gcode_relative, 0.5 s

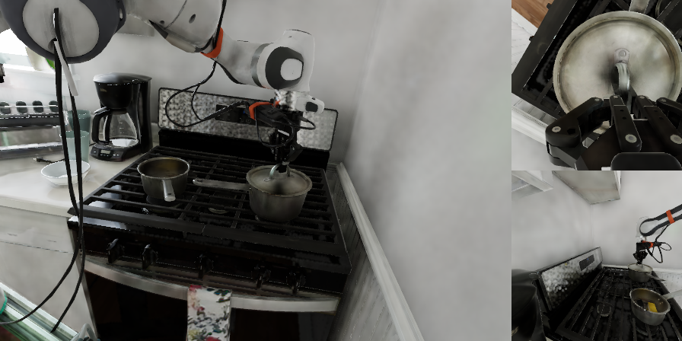R 584 -404 174, -1 -1 -100, 58 81 -1, 13. Camera -107 -603 480, 85 34 -41, 41 -91 10

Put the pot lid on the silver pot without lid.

G91 G1 X0.2 Y-0.1 Z38.6 A0.0 B0.0 C0.0 S0.4
